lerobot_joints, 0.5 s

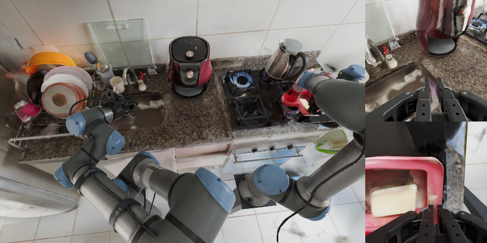R joints -126 -106 -110 -56 94 58, 356 -698 88, 0 9 -100, -100 8 0, 6. L joints -42 -46 -147 -68 35 78, 401 231 261, 67 -47 -57, -58 -81 -1, 13. Camera -148 41 968, 51 -3 -86, -10 -99 -2
{"right_j1.pos": -125.9, "right_j2.pos": -105.8, "right_j3.pos": -110.3, "right_j4.pos": -56.4, "right_j5.pos": 94.4, "right_j6.pos": 57.8, "right_grip.pos": 7, "left_j1.pos": -41.9, "left_j2.pos": -46.4, "left_j3.pos": -146.9, "left_j4.pos": -67.5, "left_j5.pos": 35.4, "left_j6.pos": 78.3, "left_grip.pos": 15}

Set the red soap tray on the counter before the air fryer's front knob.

{"right_j1.pos": -127.3, "right_j2.pos": -103.8, "right_j3.pos": -108.7, "right_j4.pos": -59.3, "right_j5.pos": 97.3, "right_j6.pos": 56.2, "right_grip.pos": 0, "left_j1.pos": -41.9, "left_j2.pos": -46.4, "left_j3.pos": -146.9, "left_j4.pos": -67.5, "left_j5.pos": 35.4, "left_j6.pos": 78.3, "left_grip.pos": 14}
